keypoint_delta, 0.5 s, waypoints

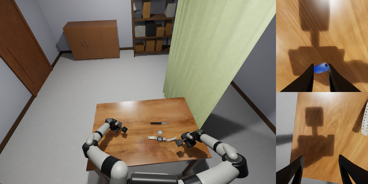R 377 1058 457, 1 100 -1, -37 1 93, 53. L -207 1144 622, 0 100 0, -44 -1 -90, 22. Camera 1195, -1 71 70, 100 1 0

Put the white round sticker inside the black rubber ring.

R500500500498500504502500496 L711494508497500510506500493
